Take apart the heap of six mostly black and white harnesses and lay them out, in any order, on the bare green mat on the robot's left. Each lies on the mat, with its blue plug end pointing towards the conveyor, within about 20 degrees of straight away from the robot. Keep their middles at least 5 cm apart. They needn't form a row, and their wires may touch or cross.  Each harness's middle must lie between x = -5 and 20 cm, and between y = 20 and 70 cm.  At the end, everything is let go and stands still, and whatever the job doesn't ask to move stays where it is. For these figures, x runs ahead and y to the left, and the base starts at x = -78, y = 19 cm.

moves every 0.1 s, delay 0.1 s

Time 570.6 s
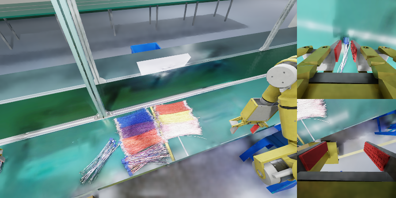C545 R607647340501600499600499500084e618618296 L306686322500600499588501548024e338612257 E500545

L524456506
L543465510501502500526
L558479513501504500526
L566491514501509500520
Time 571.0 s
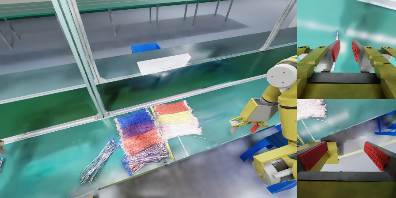C545 R607647340501600499600499500084e618618296 L319671325500600500588500547038e339612260 E500545

L567497515500512500500
L568499514500516500500
L567499514500519500500
L567499513500520499500e525511522
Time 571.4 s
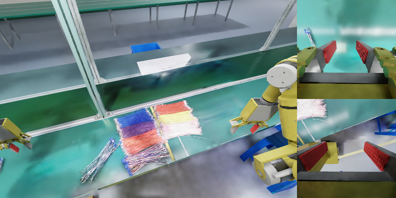C545 R607647340501600499600499500084e618618296 L347670331500600499596501529049e347617266 E500545

L568499514500521499500e528510524
L569499514501522500500
L568498514501523500500
L568499513500523500500
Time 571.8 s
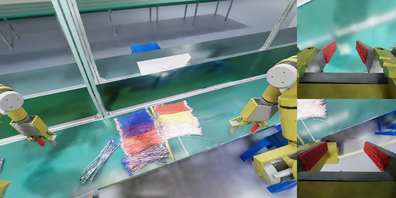C545 R607647340501600499600499500084e618618296 L376669337500600500600500498049e358620276 E500545

L568498514500522500500
L567498513500519500500
L567498513500517500500
L568498514500514499500
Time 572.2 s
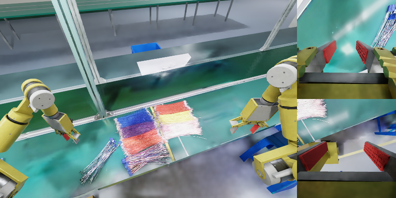C545 R607647340501600499600499500084e618618296 L404669343500600499595500468049e371619288 E500545

L568498514500511500500
L567499513500507500500e550493521
L565499512
L558503509
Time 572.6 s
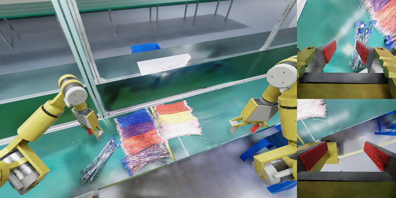C545 R607647340501600499600499500084e618618296 L432669349500600499590500456049e389616298 E500545

L550507507
L535514503
L524520499
L511519497
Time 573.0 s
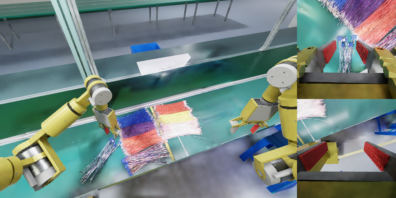C545 R607647339501600499600499500084e618618296 L450673352500600500589500455049e402614301 E500545

L503516496e494503498
L500509498e493500500
L498502499
L500500500
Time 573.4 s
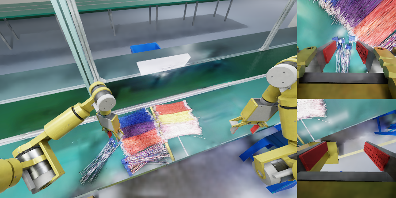C545 R607647340501600499600499500084e618618296 L452678350500600499590500455049e402615300 E500545

hold
L499505494500499500495
L498509487500499500495
L497513485500498500495
L498514487500497500492
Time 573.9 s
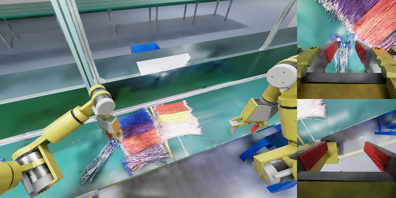C545 R607647340501600499600499500084e618618296 L452681348500600500590500457044e401617298 E500545

L499515492500498500492
L499514496500499500492
L499512498500500500492
L500510499500500500494
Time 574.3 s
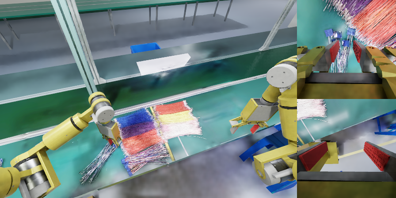C545 R607647340501600499600499500084e618618296 L451686345500600500591500459034e400621295 E500545

L500508499500500500495
L500506500
L500503500499500500495
L500501500500500500495
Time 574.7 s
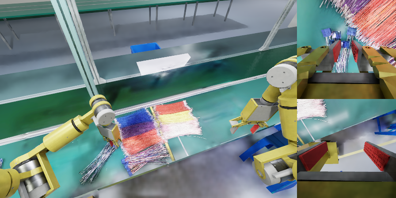C545 R607647340501600499600499500084e618618296 L451689344500600500591500459027e399622294 E500545

L500500500500500500495
L500500500500500500492
L500500500500500500495
L500501500500500500492
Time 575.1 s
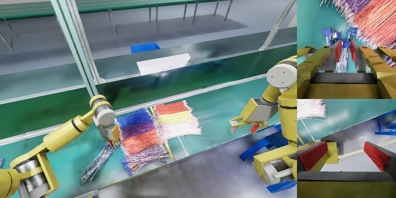C545 R607647340501600499600499500084e618618296 L451689345500600500591500459020e399622294 E500545

L500500500500500500495
L500500500500500500495
L500500500500500500506
hold
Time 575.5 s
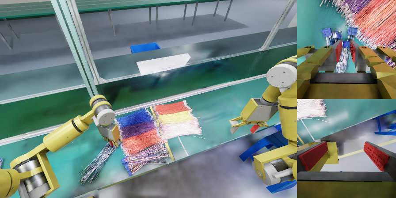C545 R607647340501600499600499500084e618618296 L451689345500600500591500459020e399622294 E500545

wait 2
L500494500
L499488501
L500480502
L500473502
L494467501
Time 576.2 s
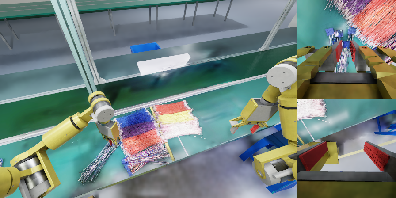C545 R607647340501600499600499500084e618618296 L451684344500600499591500459020e399620296 E500545

L488464500
L478473498
L470483495
L474493494
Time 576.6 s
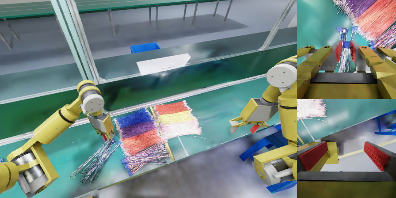C545 R607647340501600499600499500084e618618296 L444671344500600500591500459020e397618298 E500545

L481498496
L491500497
L497500499
hold
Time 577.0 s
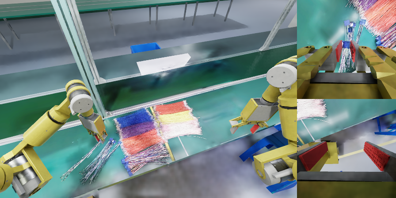C545 R607647340501600499600499500084e618618296 L437670342500600500591500459020e391619296 E500545

hold
L490500499500498500500
L480500497500496500500
L464500495500492500500
L451500494500488500500
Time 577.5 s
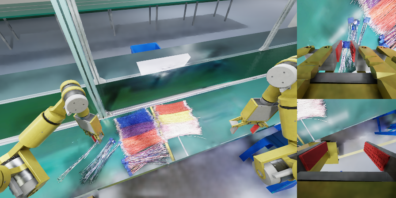C545 R607647339501600499600499500084e618618296 L431669341500600500593500463020e387620294 E500545

L441501493500484501500
L436501491500482501500
L435501491500481500500
L434501491500479500500
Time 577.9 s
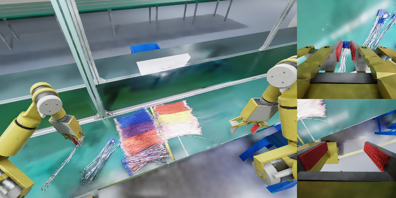C545 R607647340501600499600499500084e618618296 L407669338500600500599500486020e374623285 E500545

L434500491500478500500
L435500491500478500500e480504477
L435500491500479500500e483503479
L436501491500480500500
